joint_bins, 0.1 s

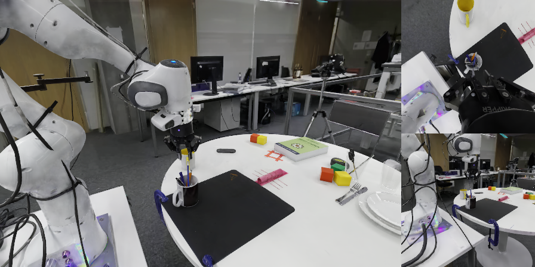R joints -20 -30 22 -161 34 135 98, 376 39 230, 13 21 -97, 84 -54 0, 30. Camera 129 -579 578, 42 83 -36, 88 -47 -3

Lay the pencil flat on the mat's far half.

129 131 129 129 129 131 128 89
